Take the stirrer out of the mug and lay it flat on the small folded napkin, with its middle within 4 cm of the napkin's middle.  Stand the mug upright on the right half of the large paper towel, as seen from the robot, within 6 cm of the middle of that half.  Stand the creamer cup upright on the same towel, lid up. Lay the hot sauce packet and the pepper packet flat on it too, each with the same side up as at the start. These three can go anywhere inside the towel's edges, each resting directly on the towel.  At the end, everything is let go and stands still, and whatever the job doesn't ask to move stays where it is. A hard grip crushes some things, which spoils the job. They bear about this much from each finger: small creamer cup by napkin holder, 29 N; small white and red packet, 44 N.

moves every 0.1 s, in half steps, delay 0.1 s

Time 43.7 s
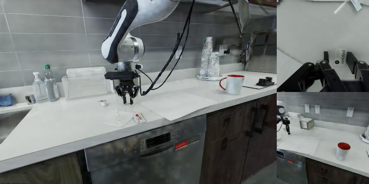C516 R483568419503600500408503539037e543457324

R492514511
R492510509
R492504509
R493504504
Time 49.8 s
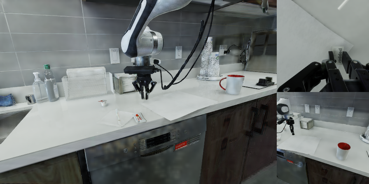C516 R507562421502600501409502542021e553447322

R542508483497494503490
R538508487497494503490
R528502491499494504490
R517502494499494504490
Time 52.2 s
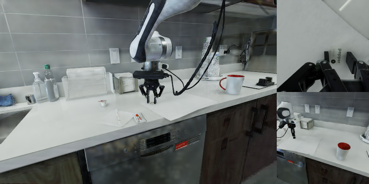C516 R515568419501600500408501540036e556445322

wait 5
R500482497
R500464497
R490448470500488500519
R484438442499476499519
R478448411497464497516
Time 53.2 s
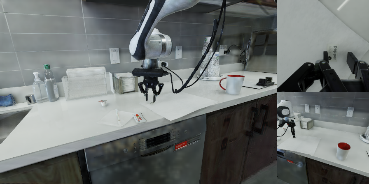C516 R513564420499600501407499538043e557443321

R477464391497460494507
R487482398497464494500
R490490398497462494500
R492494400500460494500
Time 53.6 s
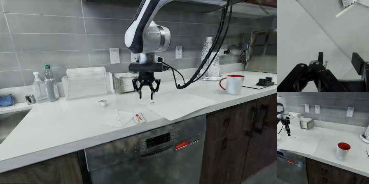C516 R507559408499600500402499521055e560438315

R496494415501466496500
R490494412503464497500
R489492411503462497500
R492492419503464497500
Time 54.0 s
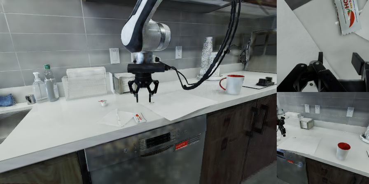C516 R503558396499600498400499503055e562435310

R493492424504468496500
R498494434506470497500
R501494442504474499500
R502496449504478499500
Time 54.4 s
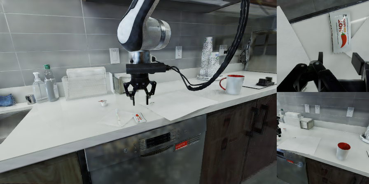C516 R499558386499600499401499487055e565432306

R504496459503482497500
R508498472504486496500
R508498477504488496500
R508500477503490497500
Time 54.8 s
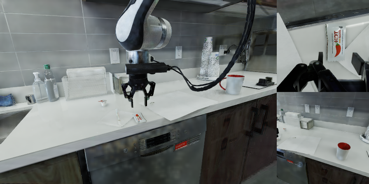C516 R498557380499600499402499479055e566431303

R507500476503490497500
R507498476503490497500
R504498476504488499500
R505498480504490499500
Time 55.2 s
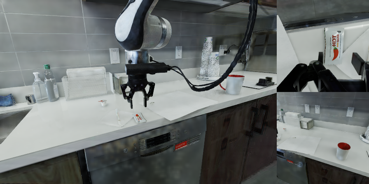C516 R497557378499600498403499475055e567430302

R508498486504494499500
R513500490504496496500
R513500493504496496500
R513500493504496496500
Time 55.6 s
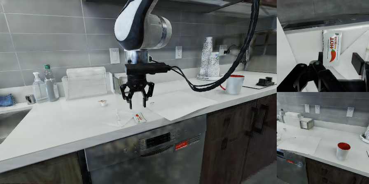C516 R496557377499600499404499473055e567430302

R511500494
R510500493
R507498496
R506498500
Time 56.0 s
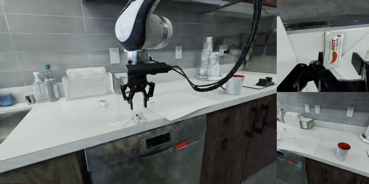C516 R497557376501600500404500471055e568430301

R503498503
R501500504
hold
hold
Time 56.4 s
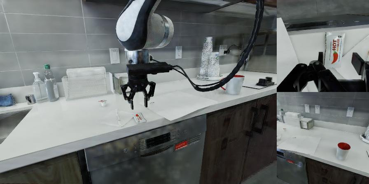C516 R498557376501600500404501471055e568429301

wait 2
R499518501500502500500
R500534500
R500556500500504500500
R499572501
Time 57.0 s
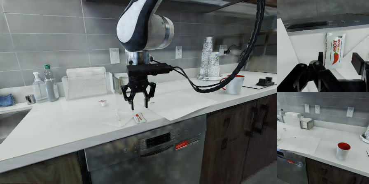C516 R498558376500600501404501472055e568430301

R497560503
R494550503
R492538503
R490528502
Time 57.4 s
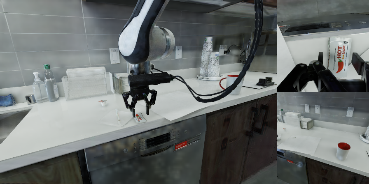C516 R499566376501600502404502473055e565431303

R490524502
R490518502
R490514499
R490512499
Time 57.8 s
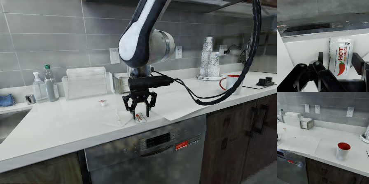C516 R499568376502600502404502473055e563432304

R490510499
R490510499
R490510499
R490510499
R492506500
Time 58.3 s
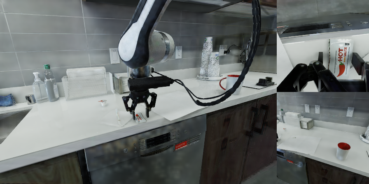C516 R499568376501600501404502474055e563432304

R492504503499500501481
R494500506499498501481
R497498506499498501484
R503500506499498499493
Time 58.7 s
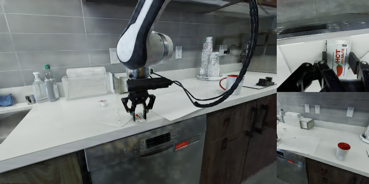C516 R498569375500600501403501474043e562433305

R506500503499498499493
R504500501499498499494
R503500497
R503500497
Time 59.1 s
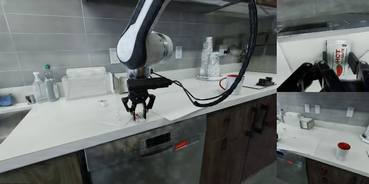C516 R498569376500600501404500474042e562433305

R503500497
R503500497
R503484497
R501470499
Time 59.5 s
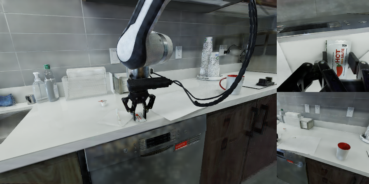C516 R498569376501600500404501473042e562433305

R501454499
R501442499
R503450497
R507460496
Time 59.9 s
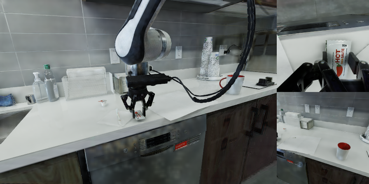C516 R497566376501600499404501473042e563432305

R510474496
R510484496
R511488497
R511488497
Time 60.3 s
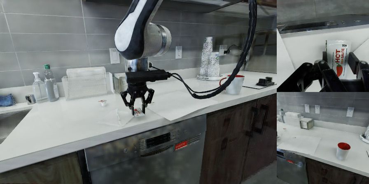C516 R497563376500600499404500473042e564432304

R511488497
R510490496
R507494496
R504498496
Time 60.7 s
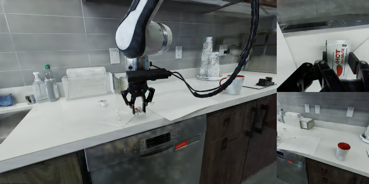C516 R498562376501600500404501472042e565431303

hold
hold
hold
R497502503
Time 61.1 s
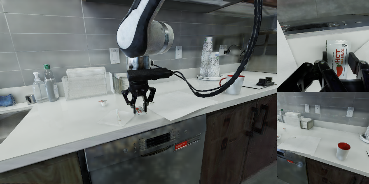C516 R498561375501600500404501473042e566430302

R497502503
R497502503
R497502503
R497502503
R497502503
R497502503
R509502511501494501490
R523500520501490501490
R549500536501478501490
R570500549500468500490
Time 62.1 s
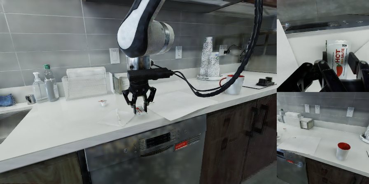C516 R499561376501600500404501471042e567430303

R570498546500470500490
R576496546500468503490
R577494544500464503490
R575494543500462503490
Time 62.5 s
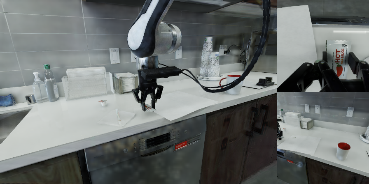C516 R510562384502600500409502459042e568430304

R578492543500462503490
R575492543499462504490
R568492539499464504490
R548494525499474504490
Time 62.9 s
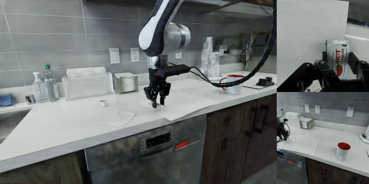C516 R521562392503600501418503443042e571430306

R536504518499478504490
R526512511497482506490
R521518510499484507490
R520520511499486507490
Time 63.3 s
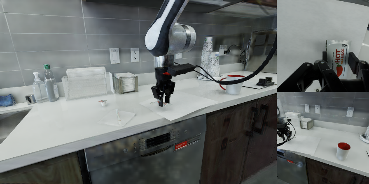C516 R527562395503600501423503436042e572430307

R514520511500490506490
R507522510499492504490
R501524507499494504490
R499526507499496504490
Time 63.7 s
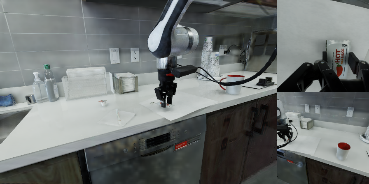C516 R530564396502600501427502432042e573430308

R499526507
R499524507
R496522507
R496516507500498506490
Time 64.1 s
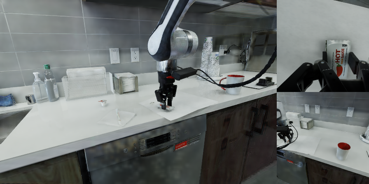C516 R530566396503600500427502432042e571431309

R496512507500498506490
R497510506500498506490
R496508504500498506490
R496508504500498506514
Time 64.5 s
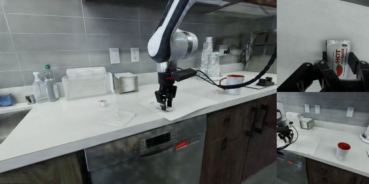C516 R530567396502600501427502432042e571432310

R499506504499498504514
R500506503500498503514
R499502501499498501506
hold
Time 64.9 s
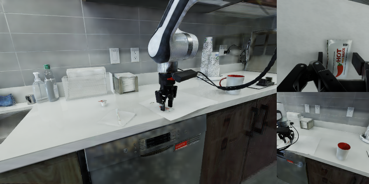C516 R531568397500600501427501431056e571432310

R496500499
R496498499
hold
hold
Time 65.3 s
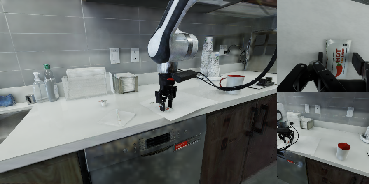C516 R530568396500600500428500431056e571432310

hold
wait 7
R500482500
R497464500
R473450507501494501500
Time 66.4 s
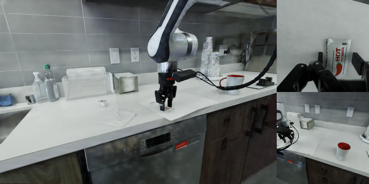C516 R530568396500600500428500431056e571432310

R451442513504488504500
R442446513504484504500
R429460515504480504500
R424474518503476506500
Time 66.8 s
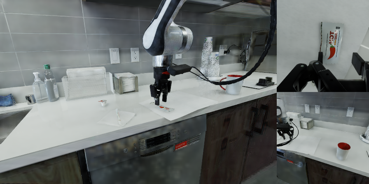C516 R523561399498600501431499427056e571432309

R414484522504474507500
R434496519503482506500
R431502522503482503500
R427504526503480503500
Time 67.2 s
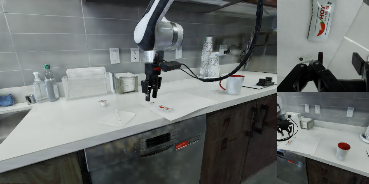C516 R512557401494600503439499420056e568433310

R413502529503476506500
R428502525501482504500
R425502525503480506500
R423500528503480506500
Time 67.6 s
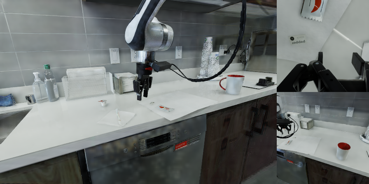C516 R501556404491600504447498415056e565436314

R411498531503476506500
R430500526503482503500
R425500528504480504500
R421502529503480506500
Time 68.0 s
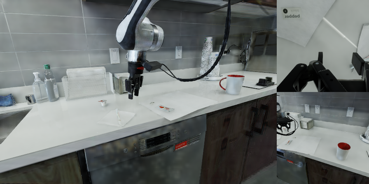C516 R490555407488599504456498410056e561439317

R410500532504476507500
R430502526503482506500
R427502529503480506500
R423502531503478506500
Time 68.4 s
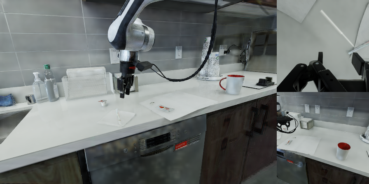C516 R479554410484599505465499406056e557443320

R411498534503476506500
R428500528503482506500
R431502528503484506500
R437504528501484504500
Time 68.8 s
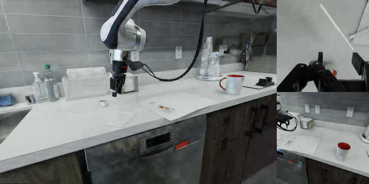C516 R468553413480598504475499403056e553449324

R439502525503484503500
R444502523503484503500
R449504520503486503500
R463506517503490503500
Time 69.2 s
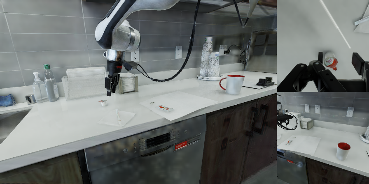C516 R460552416478597503481499402056e550453327

R470506516501492501500
R475506512501492501500
R476504510501492501500
R475504509503492500500
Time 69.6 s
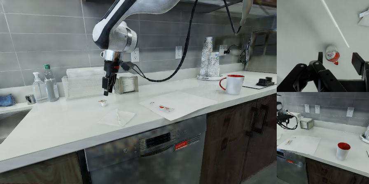C516 R456553417477597503485499401056e548457329

R475504509503492500500
R475504509503494500500
R480506506
R487506504
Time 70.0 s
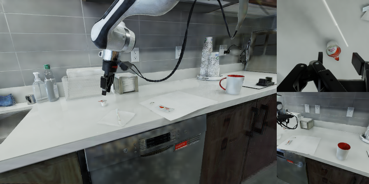C516 R453552418476597503487500401056e547459330

R492506503
R493506501
R494506500
R494506500
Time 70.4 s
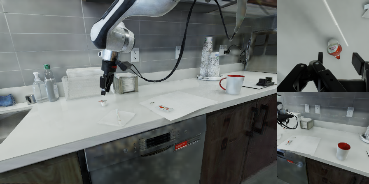C516 R452552419475597503487500401056e547460330

R497506500
R497504500
hold
hold
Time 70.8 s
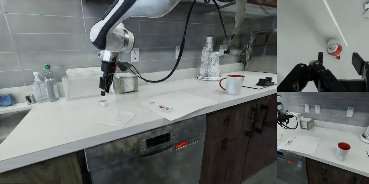C516 R452553419475597503488500401056e547460331

hold
R503500503
R504500501
R504500501
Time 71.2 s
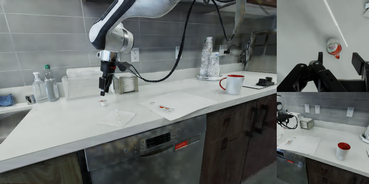C516 R451553418476597503489500401056e546460331

R504500501
hold
hold
hold
hold
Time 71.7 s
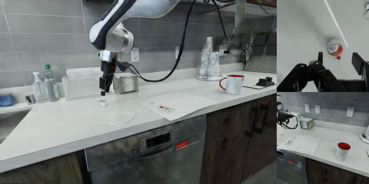C516 R452553419476597504489501401056e546460331

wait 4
R497512500
R494526500
R489546503
R484562504
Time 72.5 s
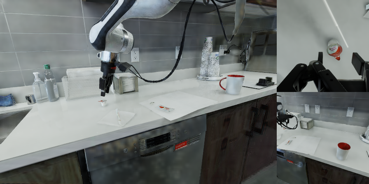C516 R452554418477597503488500401056e546461331

R480562509
R478556512
R478538514
R480524514
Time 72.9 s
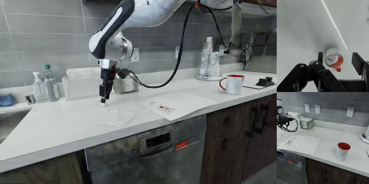C516 R451563417478597502489499401056e544465332

R483510514
R486502514
R487500513
R489500511
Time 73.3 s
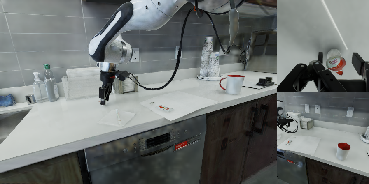C516 R450565418478597502489499401056e543466333

R489502511503500503474
R490502510503500503474
R492502509503500503477
R493502507500500503487
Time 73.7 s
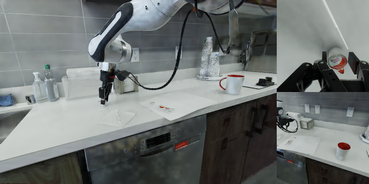C516 R450565419477597503489500401038e543467333

R494502503
hold
hold
hold
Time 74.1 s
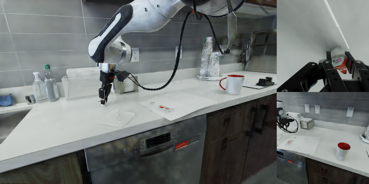C516 R449565420476597504488501401029e543468333

hold
R503498497
R504498499
R504498499
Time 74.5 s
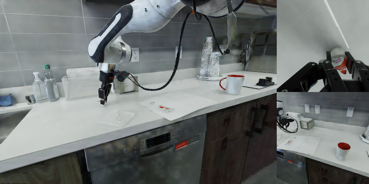C516 R449565420476597503488500401029e543468333

R503484497
R503468497
R501454496
R504444493
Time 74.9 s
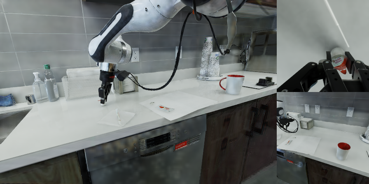C516 R448564420475597504488501401029e543468334

R507454490
R510468490
R511482489
R511492489
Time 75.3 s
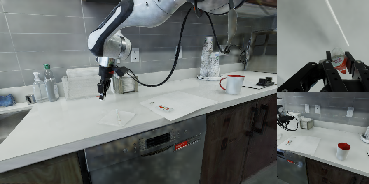C516 R448559421475597504489501401029e544467333

R511494489
R511494489
R510492490
R508492491
